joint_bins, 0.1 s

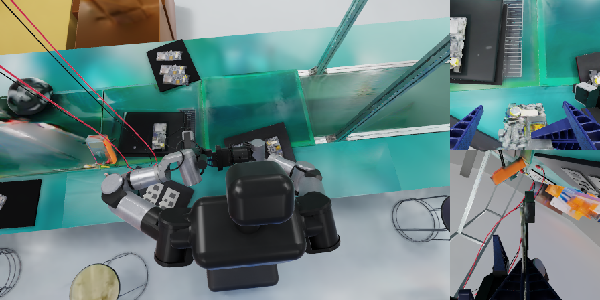R joints -43 -20 61 -58 -161 53 -69, 309 160 173, -1 100 0, -86 -1 -51, 5. L joints -45 61 -45 -142 39 98 10, 352 179 205, 53 2 -85, 2 -100 0, 102. Camera 0 55 1288, 30 -2 -95, -9 -100 -1

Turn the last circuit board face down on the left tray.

129 126 131 124 121 123 164 0 128 128 128 128 128 128 128 254
